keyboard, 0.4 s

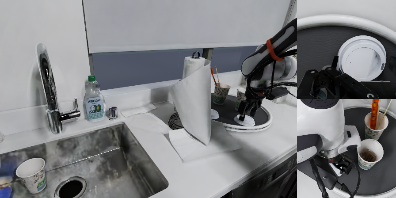R 493 398 685, 0 100 -2, -86 -1 -50, 84. Camera 437, 1 41 91, 100 -3 0

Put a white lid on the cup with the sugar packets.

> a1 f1
